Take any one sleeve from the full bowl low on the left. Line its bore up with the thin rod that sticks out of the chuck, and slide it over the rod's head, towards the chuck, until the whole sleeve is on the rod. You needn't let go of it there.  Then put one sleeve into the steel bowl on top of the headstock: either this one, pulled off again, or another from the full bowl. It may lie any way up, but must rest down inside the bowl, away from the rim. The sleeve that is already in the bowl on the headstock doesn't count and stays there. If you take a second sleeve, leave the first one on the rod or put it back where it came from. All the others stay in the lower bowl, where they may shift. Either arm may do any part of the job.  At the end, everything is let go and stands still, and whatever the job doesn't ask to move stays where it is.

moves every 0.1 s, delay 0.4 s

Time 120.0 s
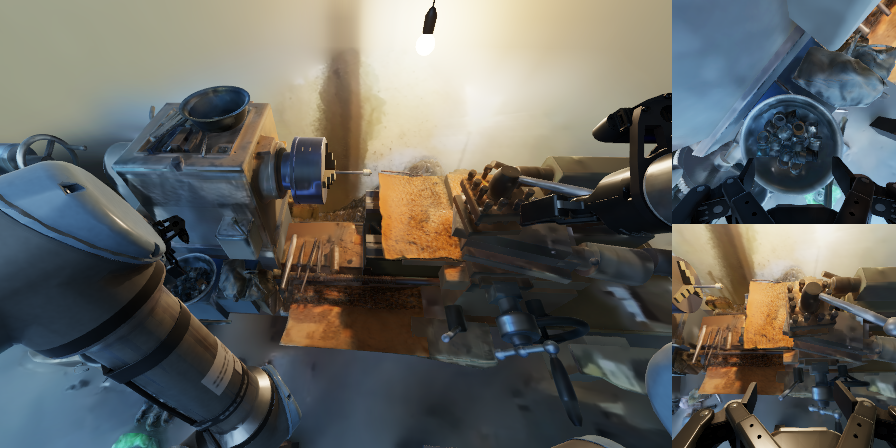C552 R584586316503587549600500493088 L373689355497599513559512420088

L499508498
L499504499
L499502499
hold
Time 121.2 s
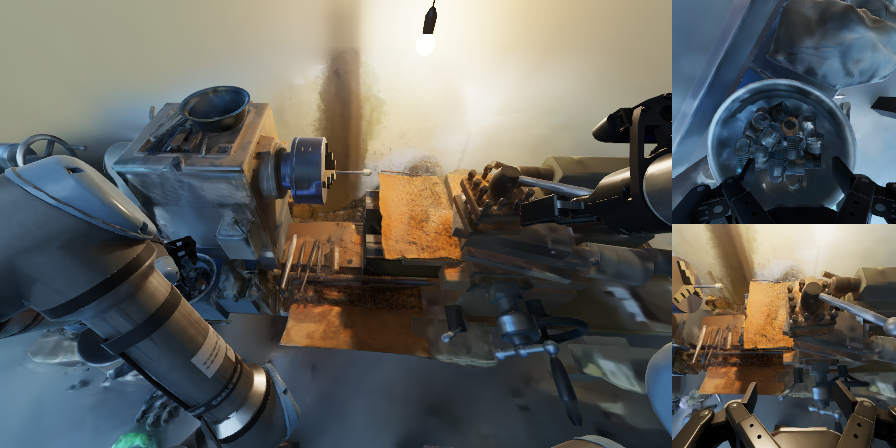C552 R584586316503587549600500493088 L371704352495600508549509414088

L500512502501500499468
L500512502501500499482
L500511502500500500487
L500510501500500500490
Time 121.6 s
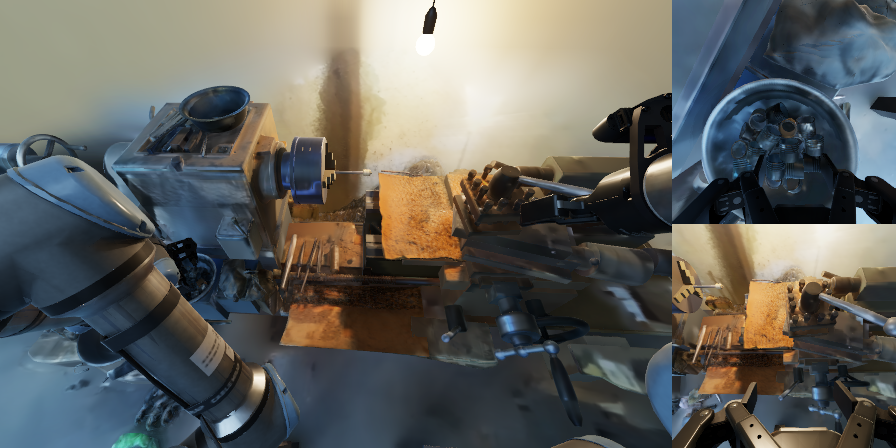C552 R584586316503587549600500493088 L371707352497600508549508413059

L500509501
L500508502
L500507502
L500507502
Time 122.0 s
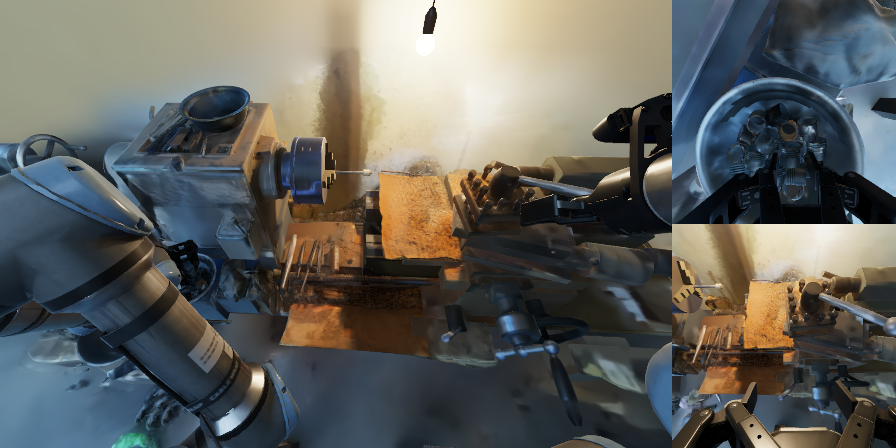C552 R584586316503587549600500493088 L371710352497600508549509413036

L500506502
L500505502
L500504502
L500504502
